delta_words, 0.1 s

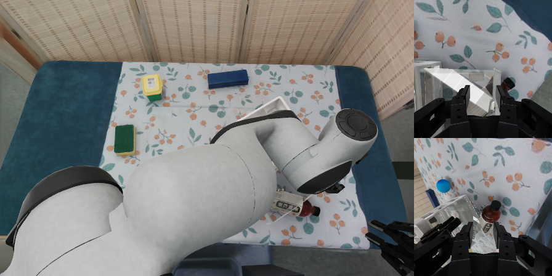R 425 672 31, -50 66 56, -1 65 -76, 30. L 304 700 176, 15 99 -5, 57 -13 -81, 38. Camera 845, -1 91 40, 100 1 0

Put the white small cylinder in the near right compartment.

R tipaway 0 L left 2 near 1 tipaway 0
